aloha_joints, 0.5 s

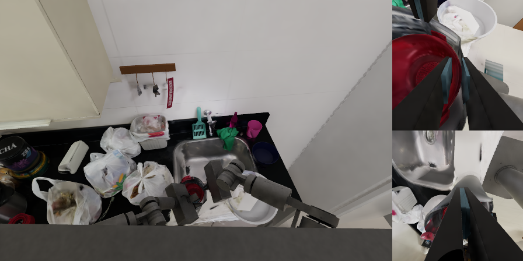R joints 129 -108 25 36 34 -54 -55, 412 -62 442, 14 28 -95, -94 -25 -22, 0. L joints -92 -105 146 -54 0 29 11, 353 -15 414, 27 -58 -76, -91 -42 0, 12. Torso joints 445. Base. Camera 70 -1 1253, 64 -1 -77, 1 -100 1
[-1.610, -1.840, 2.543, -0.948, -0.003, 0.502, 0.190, 0.14, 2.249, -1.886, 0.428, 0.629, 0.588, -0.935, -0.964, 0.00, 0.445, 0.000, 0.000, 0.000]

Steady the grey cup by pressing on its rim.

[-1.610, -1.840, 2.543, -0.948, -0.003, 0.502, 0.190, 0.34, 2.249, -1.886, 0.428, 0.630, 0.588, -0.935, -0.964, 0.00, 0.445, 0.000, 0.000, 0.000]
